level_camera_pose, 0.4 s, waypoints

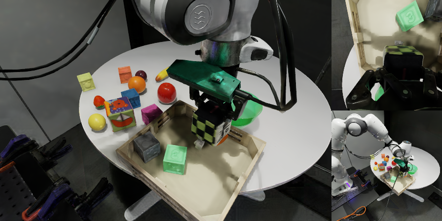R 113 341 353, 3 100 -2, -72 3 70, 68. Camera 461, -2 66 75, 100 2 0
R528585338503600498428503570068

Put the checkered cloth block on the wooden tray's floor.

R529588339500600500427500568028
